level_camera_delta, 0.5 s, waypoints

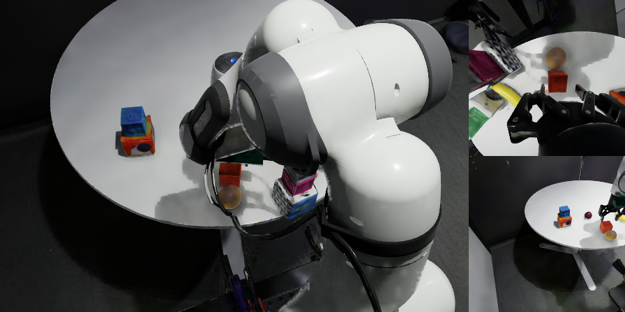R -9 942 587, -2 100 0, -99 -2 10, 79. Camera 1025, 0 84 54, 100 0 0

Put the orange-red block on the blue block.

R499551506500500499500
